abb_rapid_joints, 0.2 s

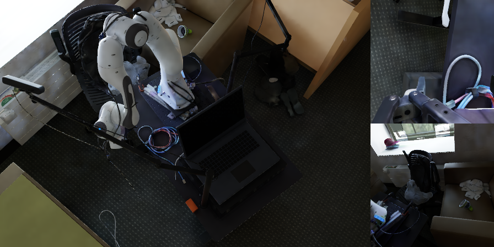R joints 66 25 40 -137 -21 127 -68, -119 343 51, 15 -42 -89, 17 -88 44, 84. Camera -975 583 1856, 37 -26 -90, -56 -83 1
MoveAbsJ [66.5,24.9,40.1,-137.4,-20.6,127.2,-68.2], vmax, fine, tool0;
g_MoveTo 83.9;

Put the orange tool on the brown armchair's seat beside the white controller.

MoveAbsJ [71.5,22.9,41.4,-137.4,-24.6,123.1,-73.6], vmax, fine, tool0;
g_MoveTo 84.5;
